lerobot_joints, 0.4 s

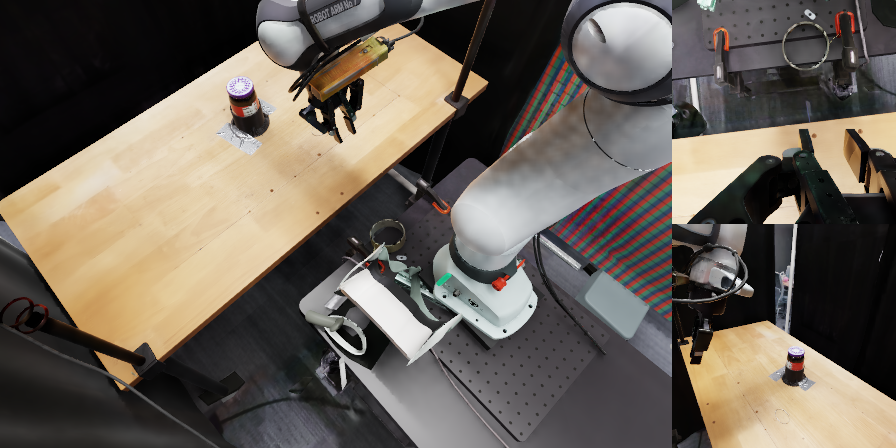R joints 2 -16 10 -143 2 107 14, 327 70 243, -34 -8 -94, 4 99 -11, 30. Camera -88 427 913, 36 -29 -89, -64 -77 -1
{"j1.pos": 2.2, "j2.pos": -15.9, "j3.pos": 9.8, "j4.pos": -143.1, "j5.pos": 1.8, "j6.pos": 106.7, "j7.pos": 13.9, "grip.pos": 34}

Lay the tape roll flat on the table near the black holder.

{"j1.pos": 1.4, "j2.pos": -15.2, "j3.pos": 7.7, "j4.pos": -151.3, "j5.pos": 3.1, "j6.pos": 113.5, "j7.pos": 9.1, "grip.pos": 35}
